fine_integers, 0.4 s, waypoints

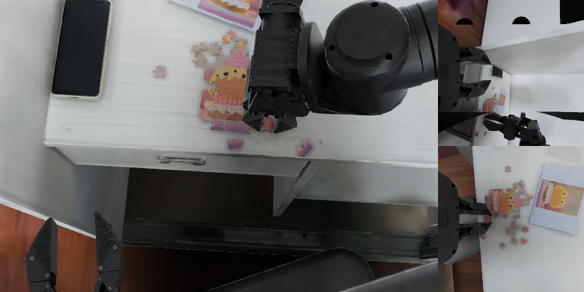R 350 -106 30, 0 0 -100, -42 -91 0, 19. L 266 175 142, 95 -15 -26, -17 -99 -2, 50. Camera 149 33 797, 24 -7 -97, -30 -95 0
34999,-10630,3009,30639,-6755,31,1859,26599,17529,14237,24227,-2237,18542,4999

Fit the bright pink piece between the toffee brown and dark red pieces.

34671,-9221,3075,30645,-6710,37,1586,26600,17522,14231,24227,-2248,18549,4997
